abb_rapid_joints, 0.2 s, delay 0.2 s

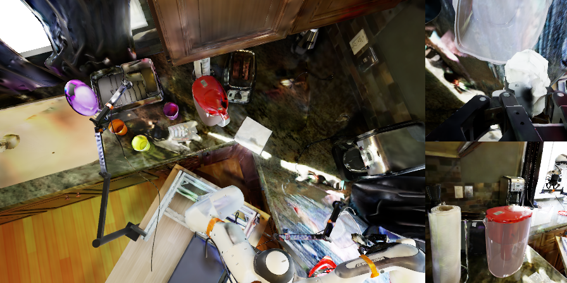R joints 58 -59 -95 -69 -40 72 -122, 189 -584 235, 10 36 -93, -96 29 1, 29. Camera 37 39 1354, 18 10 -98, 50 -86 1
MoveAbsJ [57.9,-59.0,-95.5,-69.4,-39.5,72.4,-122.2], vmax, fine, tool0;
g_MoveTo 29.0;

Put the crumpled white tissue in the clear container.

MoveAbsJ [62.4,-61.6,-98.9,-64.7,-42.9,74.8,-122.4], vmax, fine, tool0;
g_MoveTo 0.1;
